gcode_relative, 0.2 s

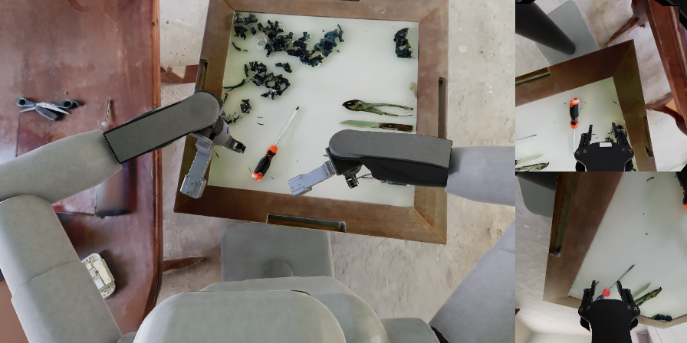R 316 -216 66, 6 -22 -97, 96 27 -1, 51. L 403 95 105, 8 -4 -100, 44 90 0, 48. Camera 161 -20 893, 21 5 -98, -6 -100 -7

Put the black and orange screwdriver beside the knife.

T1 G91 G1 X11.0 Y54.4 Z2.9 A1.1 B0.3 C9.5 S56.3
T2 G91 G1 X13.6 Y31.7 Z15.2 A-1.0 B-2.4 C2.9 S48.6
